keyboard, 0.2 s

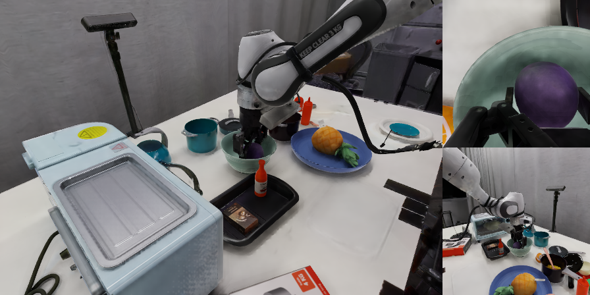R 82 448 650, 0 100 -1, -66 -1 -75, 70. Camera 498, -1 54 84, 100 1 0

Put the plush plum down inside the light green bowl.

> z9
